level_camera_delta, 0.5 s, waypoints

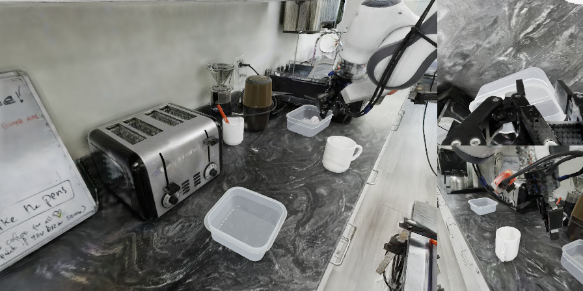R 360 318 715, 3 93 38, -98 11 -18, 41. Camera 447, -1 52 86, 100 3 0

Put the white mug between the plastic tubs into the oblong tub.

R475480349490473510501
